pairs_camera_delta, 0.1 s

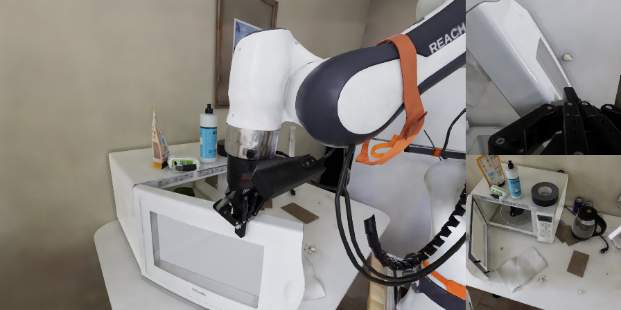R 15 152 390, -7 93 35, -77 17 -61, 0. Camera 544, 4 -96 -28

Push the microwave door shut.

position x=+29 y=-7 z=+30 rotation rx=+1.4 ry=-0.9 rz=+3.2 grip=-1
